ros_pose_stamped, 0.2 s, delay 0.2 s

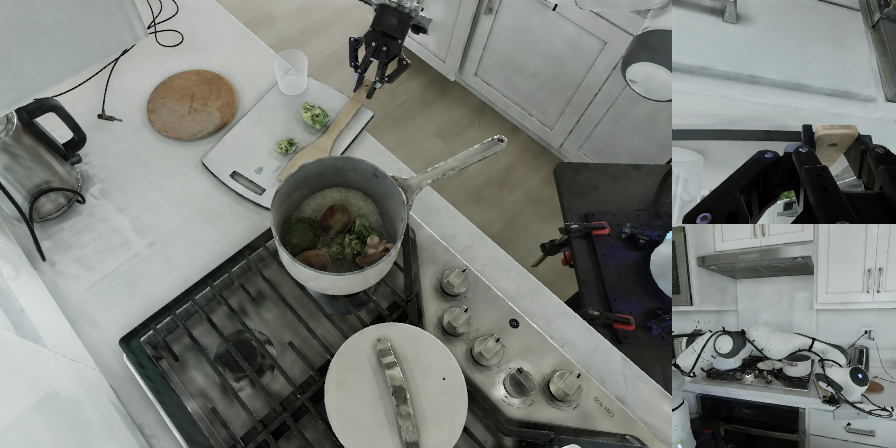R 661 -326 19, 36 59 -72, -85 52 -1, 24. Camera 716 376 774, 0 -46 -89, -100 -1 0
pose: {position: {x: 0.6615, y: -0.3262, z: 0.0187}, orientation: {x: -0.455, y: 0.808, z: 0.180, w: 0.327}}
gripper: {position: 0.0243}

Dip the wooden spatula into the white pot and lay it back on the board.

pose: {position: {x: 0.6603, y: -0.3263, z: 0.0186}, orientation: {x: -0.454, y: 0.808, z: 0.183, w: 0.327}}
gripper: {position: 0.0049}
